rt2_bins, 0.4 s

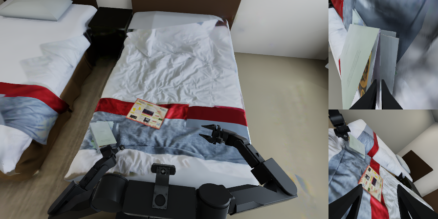R 394 -200 260, 20 98 1, 67 -14 73, 49. L 318 392 38, 66 45 -61, -50 -34 -80, 6. Camera -101 -2 1152, 57 3 -82, 9 -100 3

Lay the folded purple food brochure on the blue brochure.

0 128 128 128 128 128 128 128 126 125 116 106 157 125 223
